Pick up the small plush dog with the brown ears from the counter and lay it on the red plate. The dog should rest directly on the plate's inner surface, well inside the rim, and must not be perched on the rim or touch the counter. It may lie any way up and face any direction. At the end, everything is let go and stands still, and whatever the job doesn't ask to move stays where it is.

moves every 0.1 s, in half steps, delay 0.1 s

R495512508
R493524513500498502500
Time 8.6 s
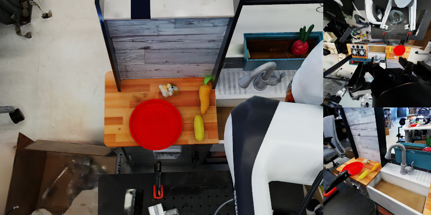C573 R559686299512599507401512494088e529623177

R483558533500496504500
R472586552500494504500
R460616567499492506500
R452632574499492508500
R449640578499494508500
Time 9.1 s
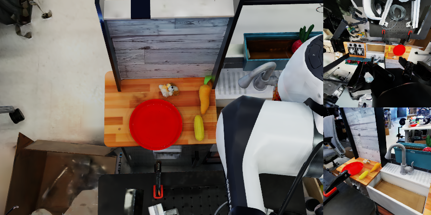C573 R555701306510599508401510490088e530621184

R447640578501496508500
R447640578501498508500
R445640578501500508500
R445638578503500508500
R445640578503502508500
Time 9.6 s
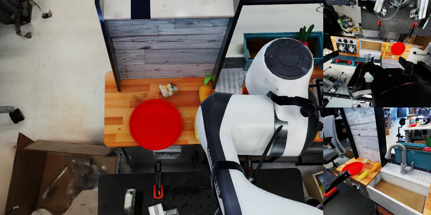C573 R546727319505599509401507486088e531618203

R445640578503502508500
R445640578505502508500
R443642579505502506500
R443642581507502507500
R443640585507502507500
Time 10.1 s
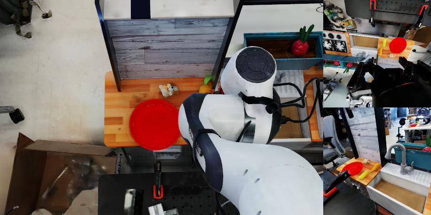C573 R536752330501599514401503485088e531620227

R442640589507502507500
R442642591510502505500
R442644591512502505500
R440646591514502505500
R440646591514502505500
